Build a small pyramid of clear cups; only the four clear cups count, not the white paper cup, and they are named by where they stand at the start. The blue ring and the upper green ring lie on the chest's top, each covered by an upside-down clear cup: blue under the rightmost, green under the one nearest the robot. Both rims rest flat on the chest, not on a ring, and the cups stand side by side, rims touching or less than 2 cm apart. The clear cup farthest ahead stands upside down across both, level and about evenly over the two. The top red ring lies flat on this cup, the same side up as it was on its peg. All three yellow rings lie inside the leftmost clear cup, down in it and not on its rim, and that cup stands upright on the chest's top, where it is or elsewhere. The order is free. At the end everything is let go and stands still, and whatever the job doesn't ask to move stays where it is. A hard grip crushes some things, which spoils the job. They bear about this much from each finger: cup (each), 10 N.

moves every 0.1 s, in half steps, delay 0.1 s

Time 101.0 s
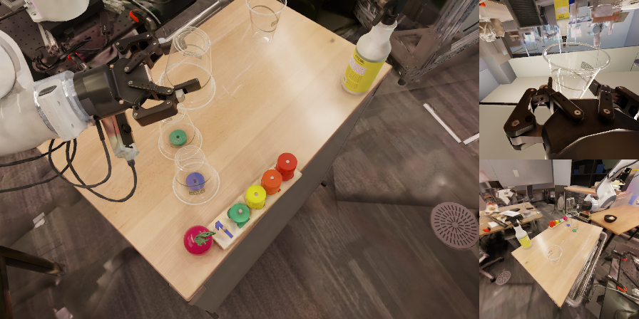C563 R484590337594485529469486594072e396513394

R482530439485502477500
R489532449485502481500
R493530454485502483500
R496528460487502485500
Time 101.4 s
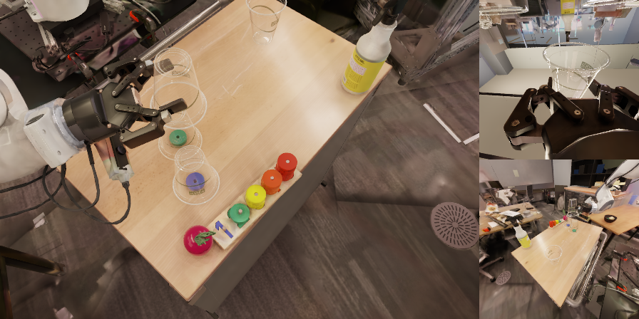C563 R480594330593477529468491594072e395521387

R496524464487502487500
R500520470487502489500
R503520476489502491500
R507522480490502493500
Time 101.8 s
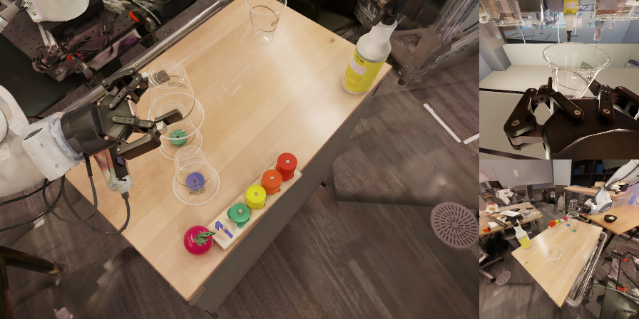C563 R478596328592474530468494594072e395525383

R507526484490502493500
R507528484490502493500
R507524486490502495500
R507518486492502495500
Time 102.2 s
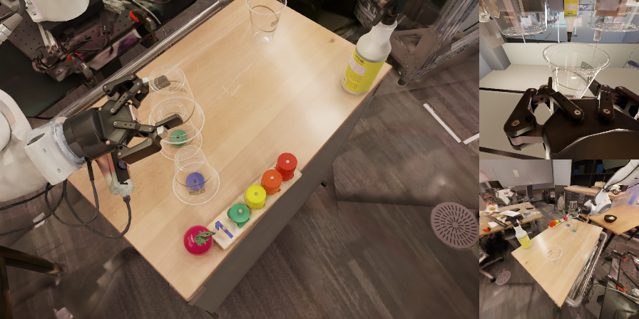C563 R478598327592474530468494595072e395527382

R507514486492502495500
R507510486490502495500
R507508486490502495500
R507508486490502495500
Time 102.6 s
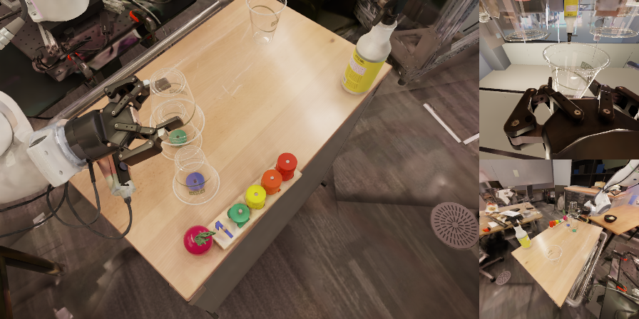C563 R478599327592474530468495595072e395528381

R505508488492502495500
R505508492496502496500
R504506496
R504502496
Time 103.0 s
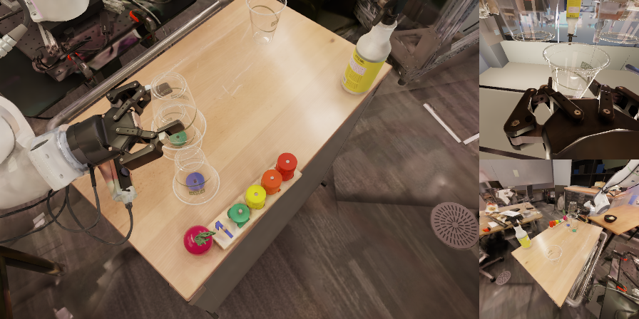C563 R478600326591473530468499595072e395530380

R502496498
R502494498
R500494500
hold
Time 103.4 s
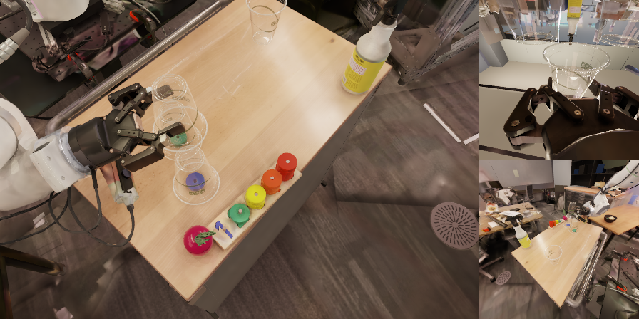C563 R479601325591473530469499595072e395531380

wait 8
R500504502
R500512502
R500518502
R500522502
R500526500
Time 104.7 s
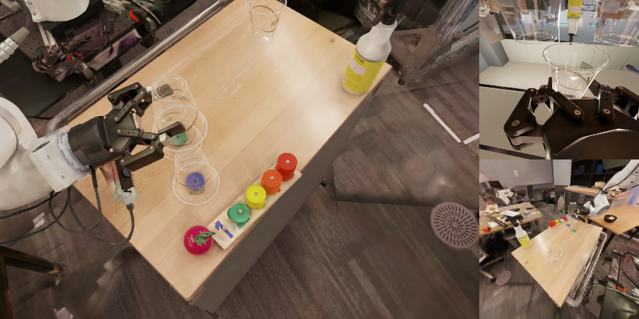C563 R479601325591472530469499595072e395531380

R502528500
R502528498
R502526498
R502522498
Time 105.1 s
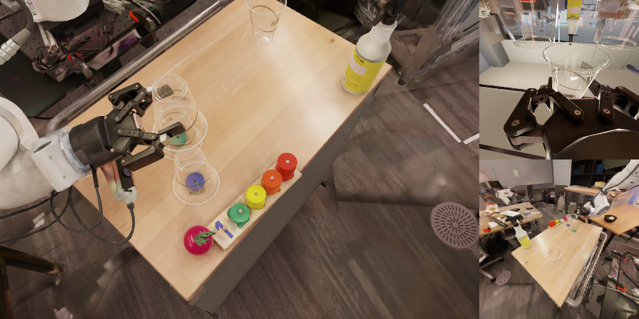C563 R479602326591472529469498595072e395531380

R502520496
R502520496
R502520496
R502518496
R502514496
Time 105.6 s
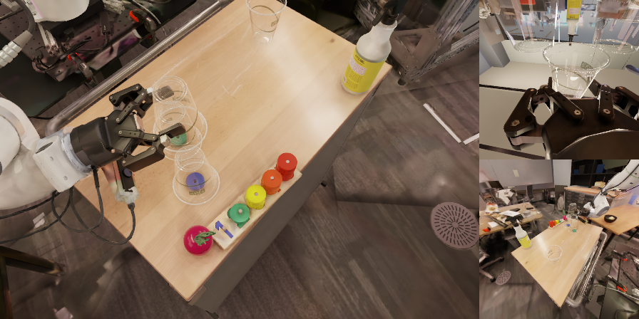C563 R478603326592472529469498595072e396532380

R502510494
R502504494
R502502494
R502500498
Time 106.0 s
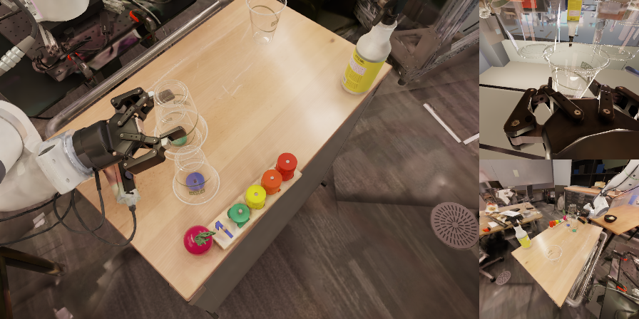C563 R479604326592472529469499595072e396533379

hold
hold
hold
hold
R500502502500498500515
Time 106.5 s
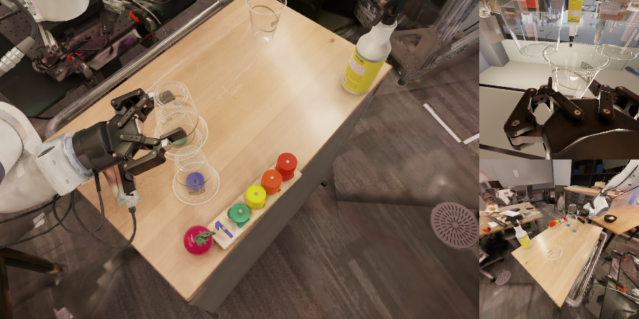C563 R479604325592473529469499595072e396533379

R500500502500498500515
R500500502500498500512
hold
hold
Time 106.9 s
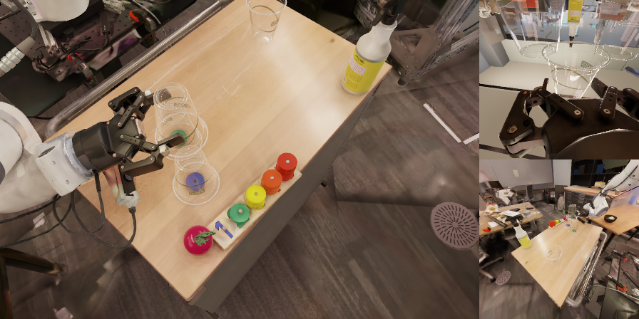C563 R479604325592473529469499595087e396533379

hold
hold
hold
hold
hold
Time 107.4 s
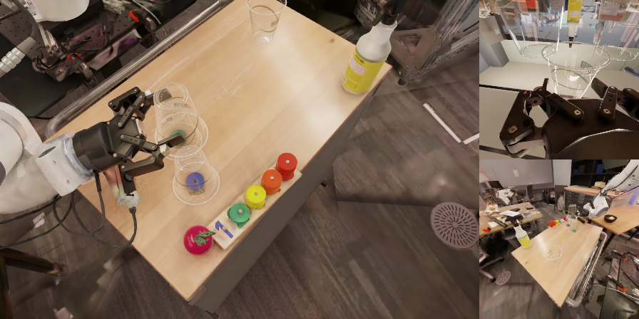C563 R479604325591473530469500595087e396533379

hold
R484488495
R465478490
R447464483502500502500
R433450478
R445426479503500518500
R463406482504498532500
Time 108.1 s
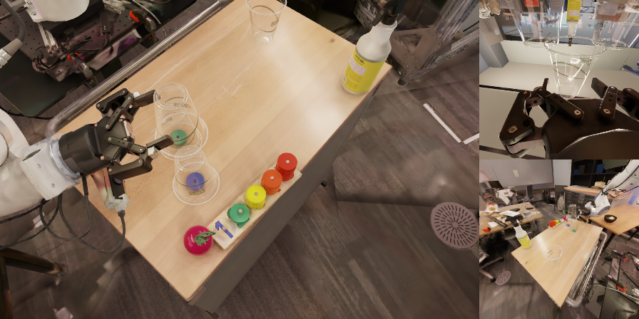C563 R474602323592474530468499595087e394532379

R489396485505496544500
R509396487503496554500
R527414484504496558500
R537430482504498560500
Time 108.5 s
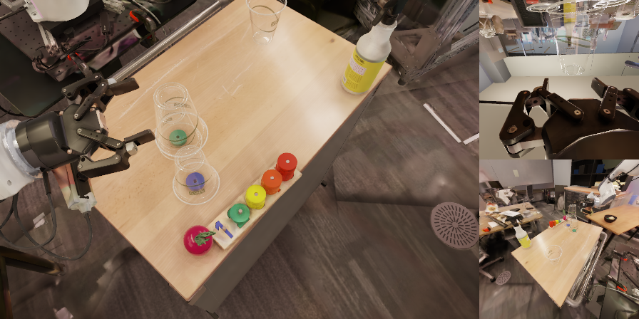C563 R471590318594491534465491593087e392522385

R544450471504498558500
R548466463506498558500
R547478455505498556500
R547484449505500554500
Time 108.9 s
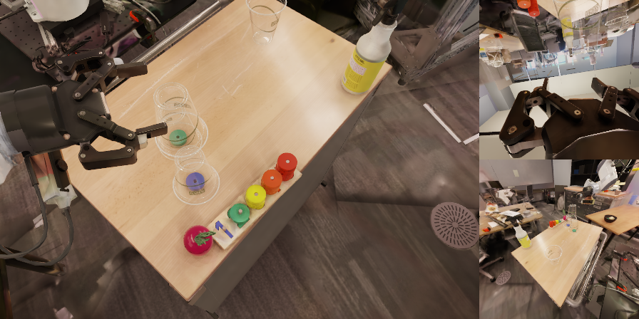C563 R478581314591518537466480592087e396515392

R541488449505500548500
R537492450505500542500
R523502458543518547500
R512510469579538553500
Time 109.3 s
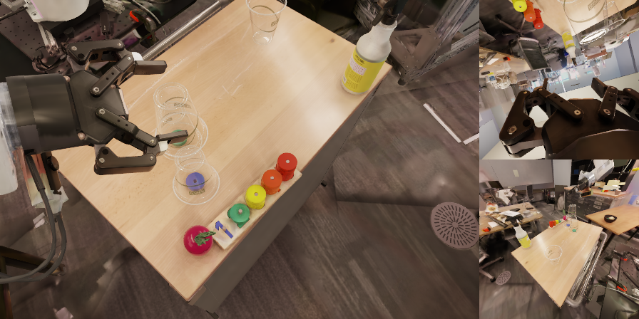C563 R485578310584538540471469591087e400516392

R503514478608554560500
R497512484616560559500
R497506488589548545500
R500500492593550544500
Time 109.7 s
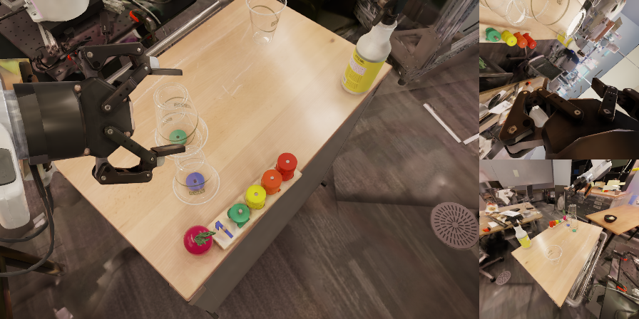C563 R486579307581543540506426567087e401518391

R502496494603556550500
R502496494618564555500
R504494494622566557500
R504492494593552540500
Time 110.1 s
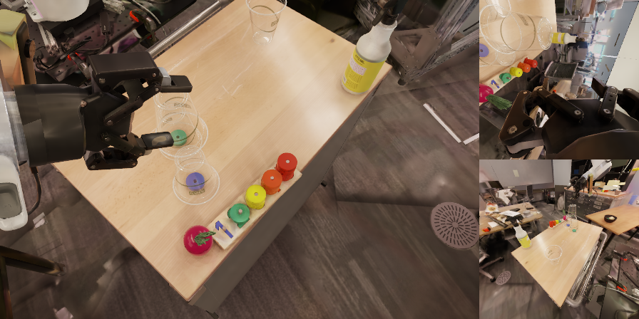C563 R485580307580544541540410518087e402518391

R504492494595554540500
R504492492605560546500
R504492492619568553500
R506492494622568555500
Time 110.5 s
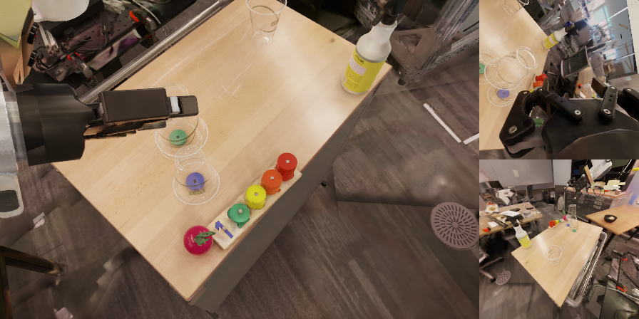C563 R485580307580544541559429462087e402518391

R506494494593554540500
R528502500552536533500
R550510505520522531500
R575518511502514536500
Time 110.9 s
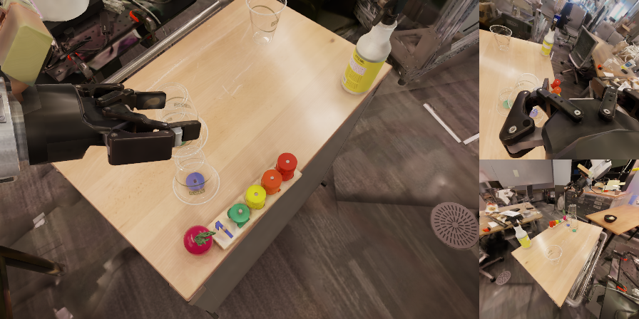C563 R487580307579545541558465426087e404518392

R587524519494508540500
R573518518492506537500
R567522514490504537500
R563528510490506539500
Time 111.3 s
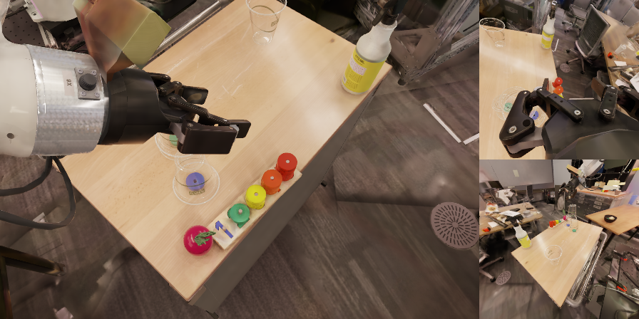C563 R500584311570560538562474426087e411518395

R550528503492506535500
R556540503490506537475
R558552500488504539475
R548548497490504535479
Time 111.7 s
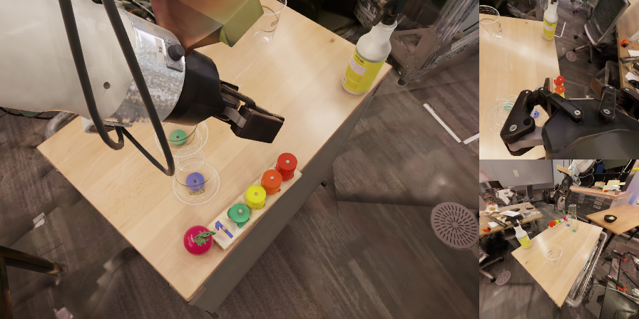C563 R509588314558574534566481428079e417520398

R548560495488504535488
R544570493488506539500
R533564490490506533500
R531574490488504533500
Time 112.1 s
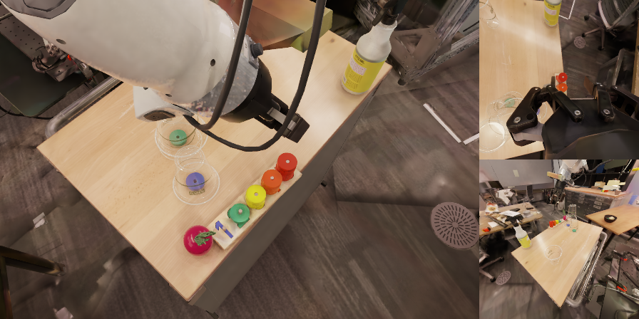C563 R516596316543585530570489429062e425526398

R527578488488504533500
R521576489488504531500
R519570489491506525500
R513558491495506518500
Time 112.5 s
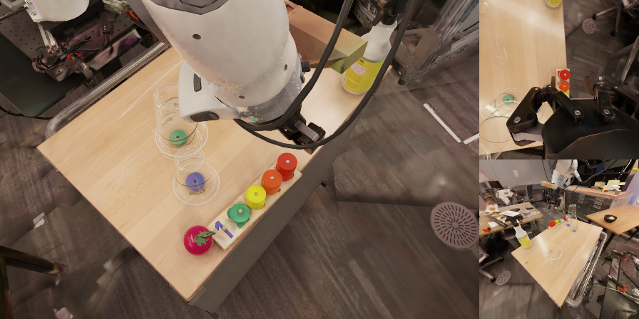C563 R521607317529593524571496430062e431534398

R507546490497506514500
R501536488497504510500
R499528490498504508500
R498518494498504506500
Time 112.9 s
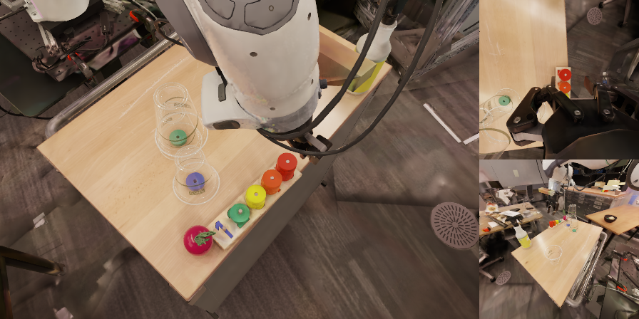C563 R523615316523595522571499430062e434541397

R498516496500504504500
R498516498500504504500
R498518496500506504500
R498520496500506502500
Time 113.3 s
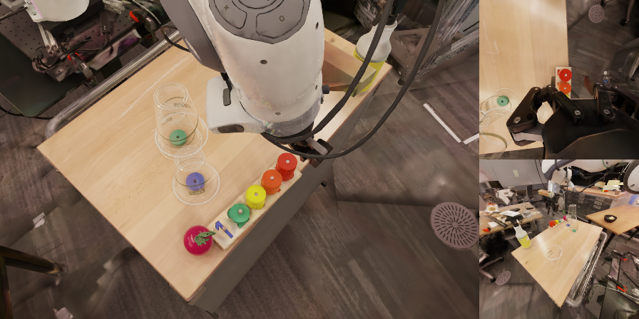C563 R523617316522595521572500430062e435543397

R498518496
R498512494
R496508496
R496504496
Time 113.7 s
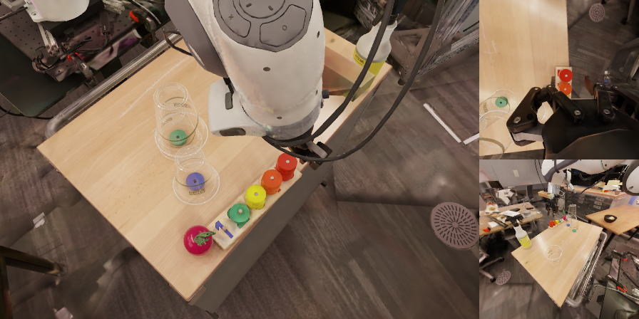C563 R523619316521595521571500430062e435544397

R496502496
R496502496
R496502496
R496504498
hold
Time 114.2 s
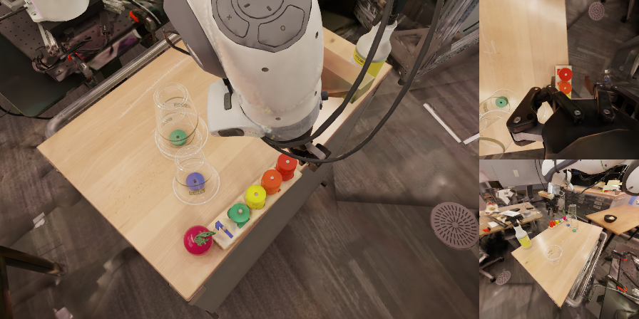C563 R523619316521596521570500429062e435544397

hold
hold
R502498504
R502498504
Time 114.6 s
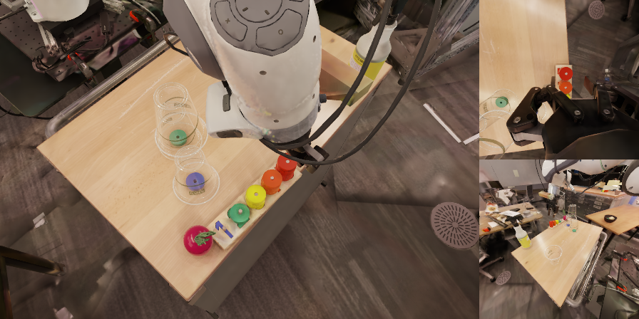C563 R523620315521596521570500428062e435544397

R502496504
R500496502
R500496502
R500496502
R500496502
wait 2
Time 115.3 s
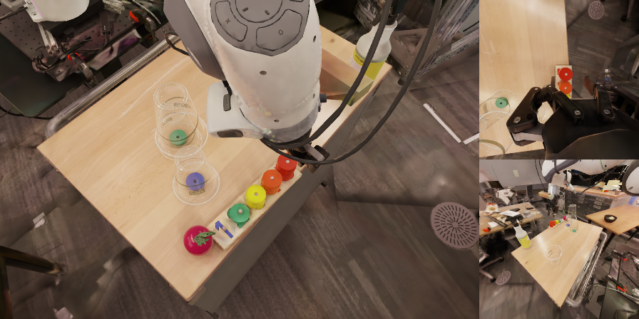C563 R523620316521596521570500428062e435544397

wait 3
R500502502494498506500
R502508504489498513500
R504514506481498521500
R504520504476500528500
R504524502472500530500
R502526498470500530500
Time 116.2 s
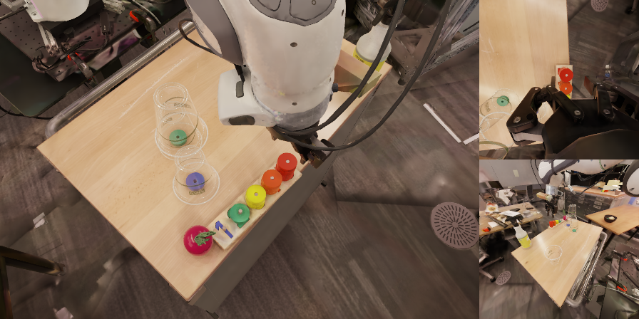C563 R524620317514598514570500429062e438543400

R500540494476500526500
R497550490479500521500
R495550486485500515500
R495548482489500511500
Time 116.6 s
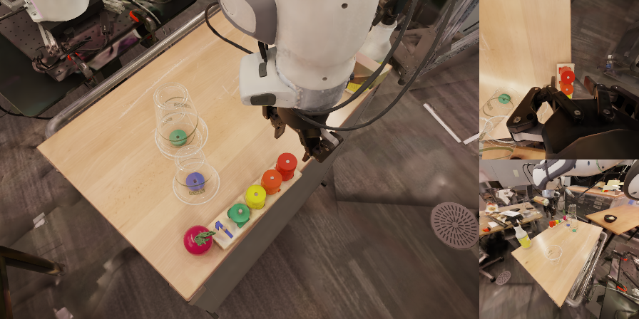C563 R525624319504600505570500428062e441544405

R495542484491500509500
R497536484493500508500
R497530488492498506500
R499528488492498506500
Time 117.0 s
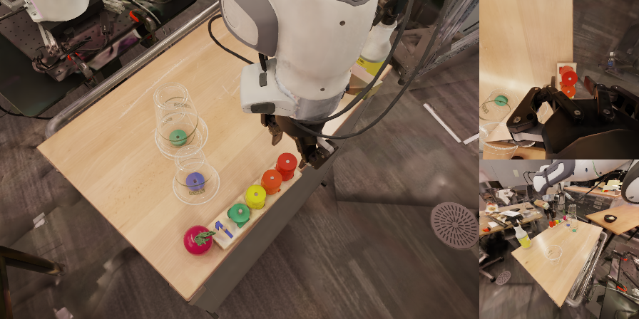C563 R524629318502600503569501428062e442545405

R501528488492498506500
R501530490494498506500
R501530490494498506500
R501526490494498504500
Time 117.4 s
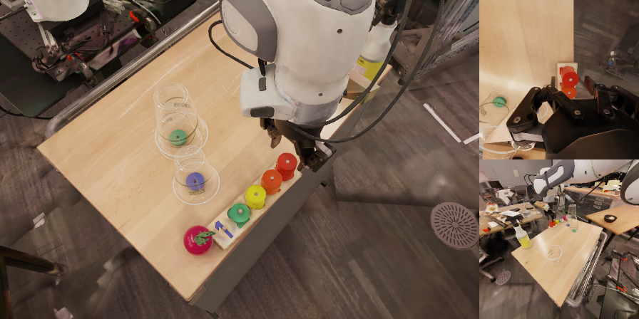C563 R524631318502600503569501428062e442546405

R503520490494498504500
R503516490494498504500
R504514492494498504500
R504512492494498504500
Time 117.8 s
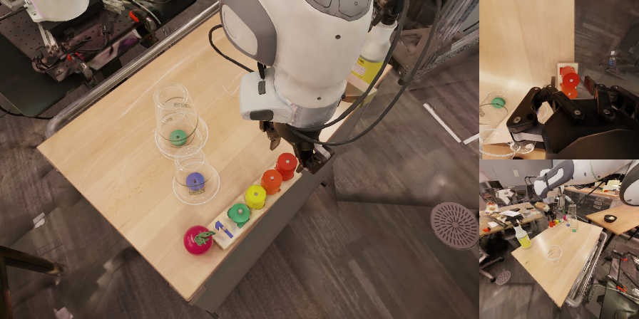C563 R524632318502600503569501428062e443547405

R504514492494498504500
R504512494494498504500
R506510494
R506504496
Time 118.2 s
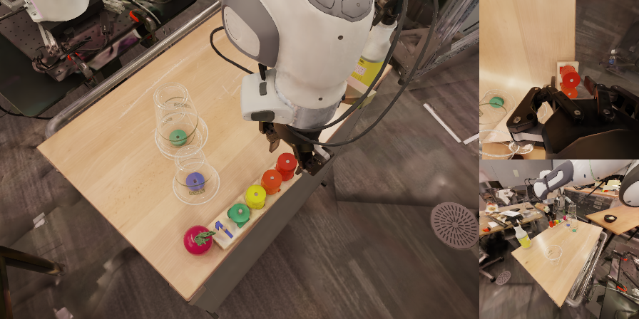C563 R524634317500600501570501428062e443547405

R506498496
R504496496
R502496496
hold
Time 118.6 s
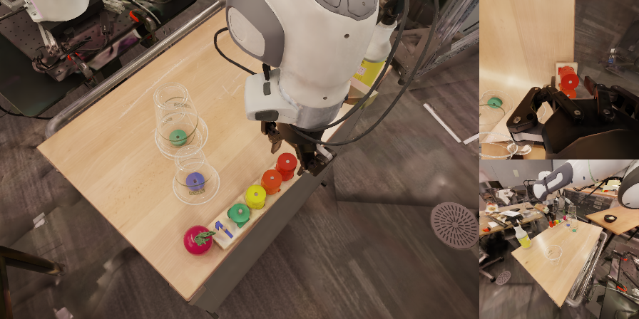C563 R525634317500600499570500429062e443548405

R496500498
R496500500
hold
hold
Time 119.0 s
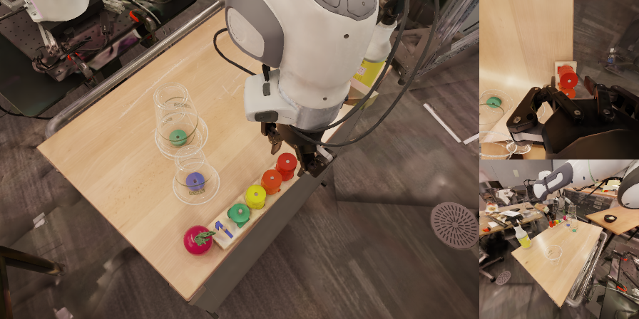C563 R524634316500600499570500428062e443549405

hold
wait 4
R498500502502500500463
R498500502502500500463
R498498502502500500467
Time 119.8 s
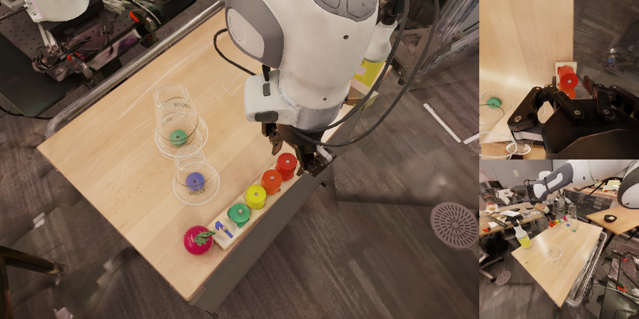C563 R524634317500600500570500428054e443549404

R498498500502500500476
R500498500502500500485
R500500500500500500489
R502500500500500500489
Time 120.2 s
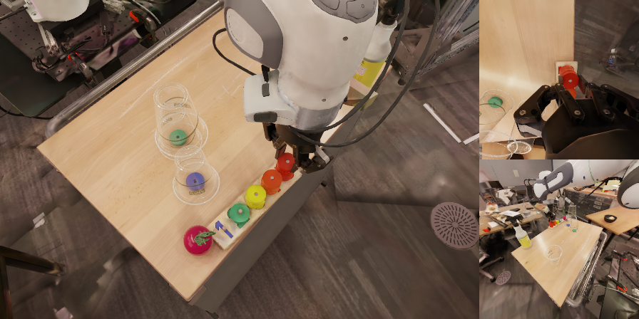C563 R524634317500600500570501428036e443549404

R502502502500500500489
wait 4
R500488500
R500474500
R494450500
R484432501500498500490
R460402504500496500490
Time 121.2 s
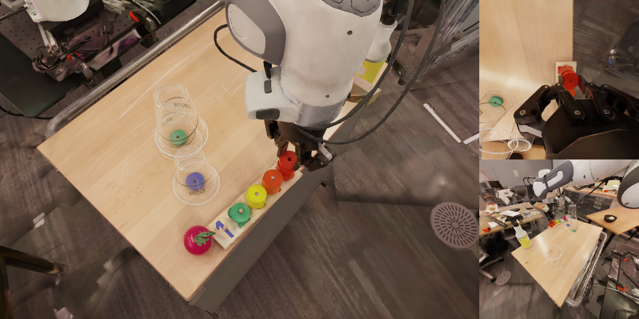C563 R525631317500600500570500429036e443548404

R436382510500492502490
R415366519502490502490
R402362530504488502490
R390366541504488502490
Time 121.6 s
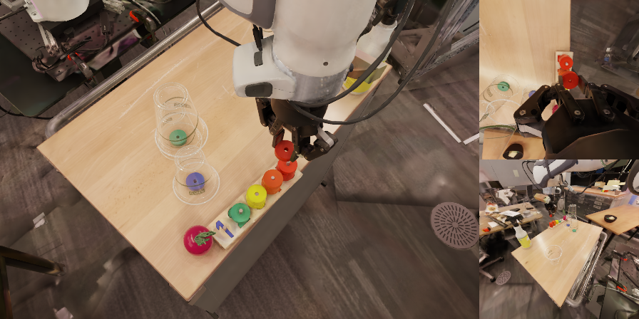C563 R520615314501600498572498430036e439538406

R383374549506488502490
R371390556506486502490
R361404559506486502490
R363434558506486500490
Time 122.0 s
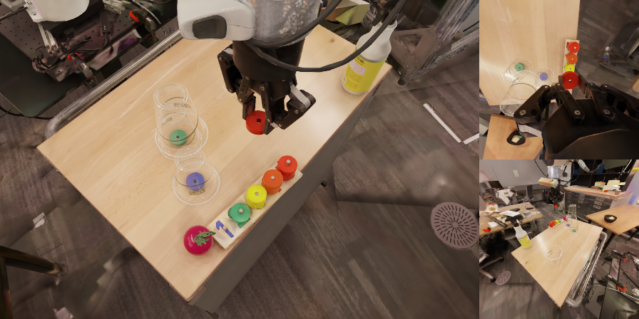C563 R506595315500600498575499434036e432522412

R375458560506488500490
R393480557506490498490
R423496547504492498490
R438502540502492496490
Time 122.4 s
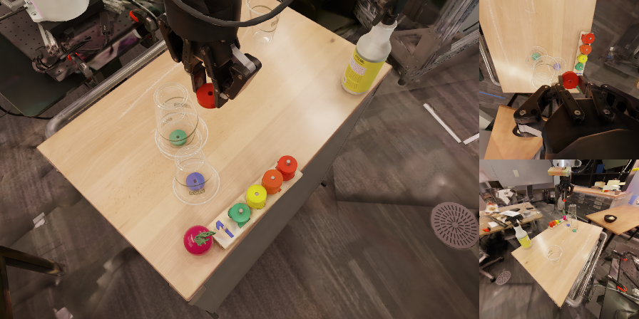C563 R490586319498600500577501436036e423509418

R446504533500492496490
R452504529498492496490
R456502527498492496490
R460500527498494496490
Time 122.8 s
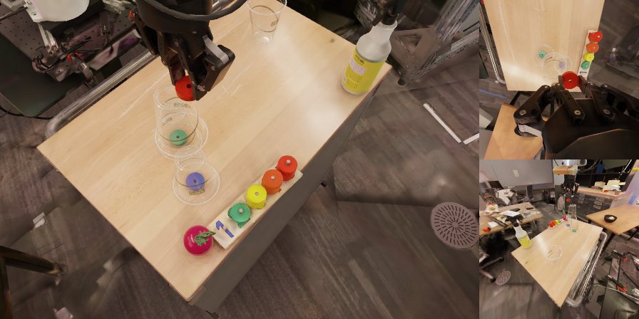C563 R483586321498600501578502437036e418505420

R469502524498494496490
R471504522498494496490
R473506520498494496490
R471506520498494498490
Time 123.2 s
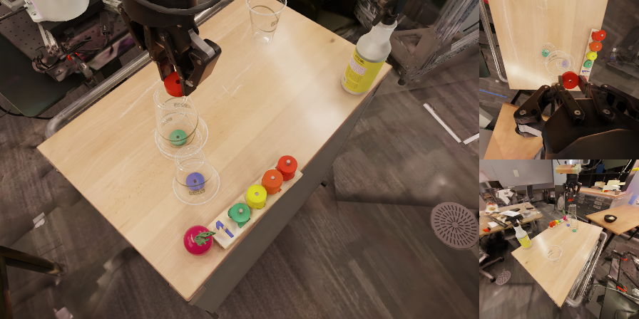C563 R480585322499600501578502438036e415503422

R469506520498494498490
R475504520498494496490
R481504519498494496490
R485504517498494496490
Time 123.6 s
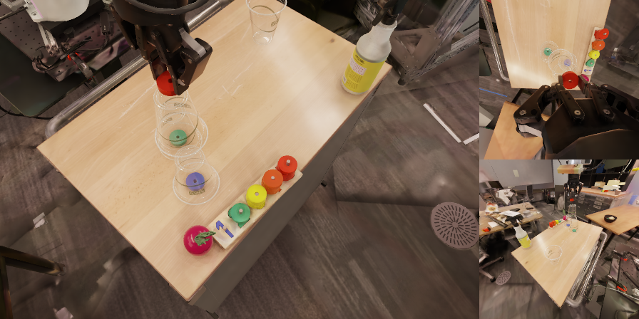C563 R478585322498600501578502438036e414502422

R489506517498494496490
R489506515498494496490
R489508515498494496490
R487508517
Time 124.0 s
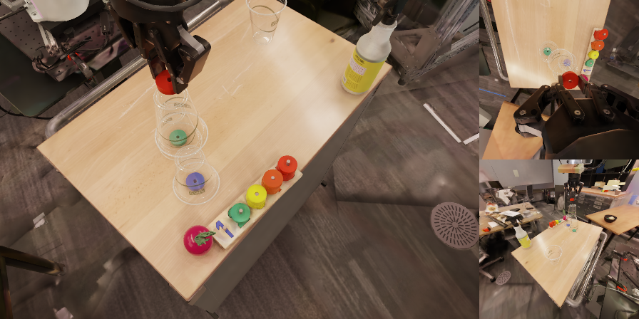C563 R477584322499600500579501439036e413501423

R487512517
R489514513
R492512506
R496508502
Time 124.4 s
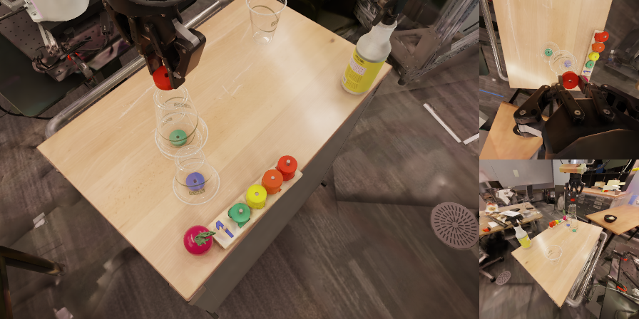C563 R476585324501600500580499440036e410499424

hold
R502500496
R504498496
R504498496
R502498496
R502498496
R502498496
R502498496
R502498496
R502498496
R502500496
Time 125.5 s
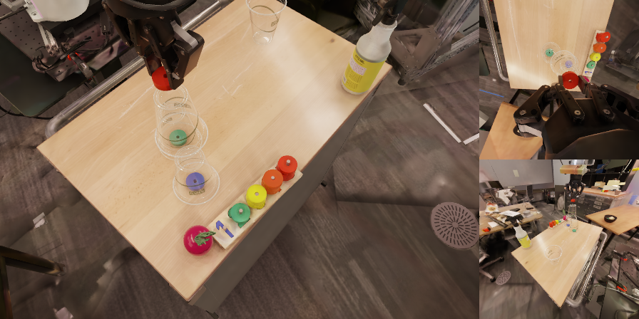C563 R476586325500600500580500441036e410499425

hold
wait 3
R500512498
R502522498
R502520498
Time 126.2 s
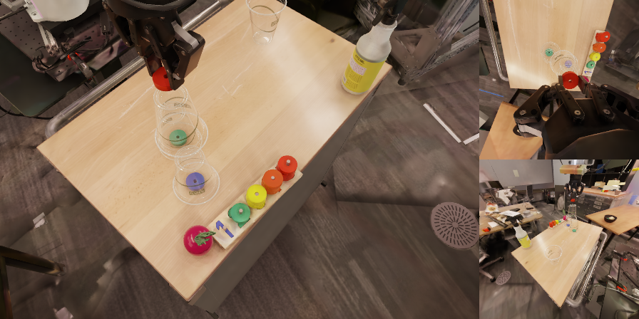C563 R476586325500600500580500441036e410499424

R502522498
R504522498
R504522500
R504518500
